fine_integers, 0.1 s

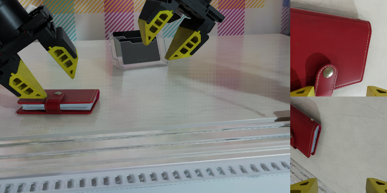R 180 -49 79, -11 58 -81, 17 -79 -59, 39. L 132 105 45, 13 -54 -83, -2 -84 54, 43. Camera -390 60 180, 94 -14 -30, -15 -99 -1
18001,-4919,7856,-25021,-2559,659,3901,13163,10522,4493,25651,265,1805,4257

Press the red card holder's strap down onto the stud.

18698,-9039,10463,-25134,-1835,-573,4016,13849,11052,5517,26824,81,3487,4380
